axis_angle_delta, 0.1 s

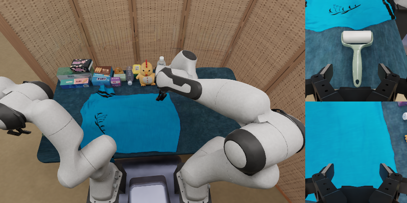R 392 -50 267, 4 37 -93, 99 -11 0, 77. L 243 696 140, 7 -69 -72, -100 -7 -2, 77. Camera -186 -17 1094, 53 0 -85, 1 -100 0

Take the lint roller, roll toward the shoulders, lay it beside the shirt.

right position: 0.0 0.0 0.0; gripper: 7.7
left position: -0.2 -0.2 0.2; rotation: -0.28 0.92 -0.28 1.4; gripper: 7.7
